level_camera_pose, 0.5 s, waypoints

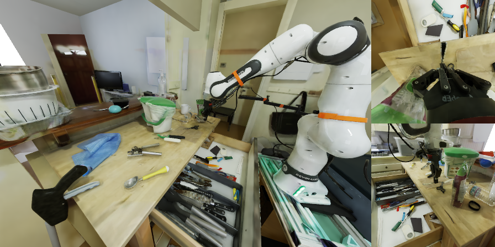R 173 340 790, -2 99 13, -66 9 -75, 7. Camera 425, 2 44 90, 100 -5 0
R543585447498599513434509425007

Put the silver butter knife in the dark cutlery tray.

R549585395498600509436506423000
